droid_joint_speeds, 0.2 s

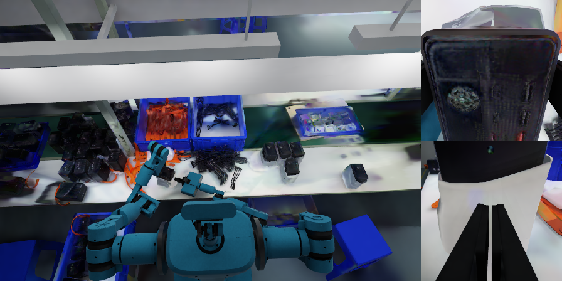R joints 125 -113 18 24 1 25 -155, 488 211 87, 39 91 -12, 92 -39 1, 2. L joints -123 -95 121 -91 -12 121 -103, 524 299 144, 2 4 -100, 92 -38 1, 72. Camera -167 -8 1470, 56 -1 -83, -4 -100 -2

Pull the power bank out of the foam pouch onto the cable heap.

[0.00, 0.00, 0.00, 0.00, 0.00, 0.00, 0.00, 1.00, -0.02, 0.04, 0.07, 0.01, -0.08, -0.03, -0.08, 0.00]
